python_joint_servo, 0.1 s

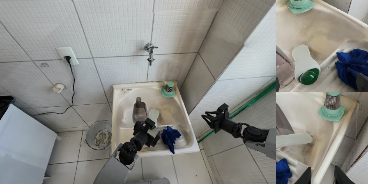R joints -15 -90 65 121 -67 11 -12, 429 -339 173, 77 39 -51, 46 -89 0, 28. L joints -15 22 -33 -120 6 35 6, 400 -42 135, 63 -60 -50, -69 -73 0, 90. Torso joints -124. Base. Head -5 55. Camera 166 55 784, 59 -6 -81, -9 -100 1
right.servo_j([-0.269, -1.570, 1.131, 2.103, -1.165, 0.190, -0.202])
right.gripper.move(0.028)
left.servo_j([-0.266, 0.378, -0.568, -2.094, 0.104, 0.609, 0.105])
left.gripper.move(0.090)
torso.move(-0.124)
base.move(0.000, 0.000, 0.000)
head.move(-0.085, 0.953)

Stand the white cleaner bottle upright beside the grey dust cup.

right.gripper.move(0.030)
left.servo_j([-0.258, 0.381, -0.573, -2.093, 0.121, 0.608, 0.076])
